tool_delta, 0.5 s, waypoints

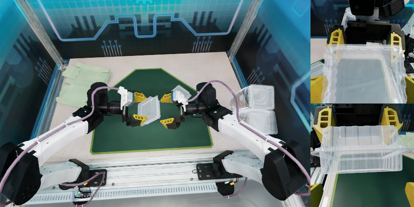R 32 608 348, -98 22 3, 2 -3 100, 92. L -42 584 345, 99 16 6, 6 0 -100, 82. Camera 824, 0 85 53, 100 0 0

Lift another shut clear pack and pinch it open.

R503501517506498502501 L500500500500500500486
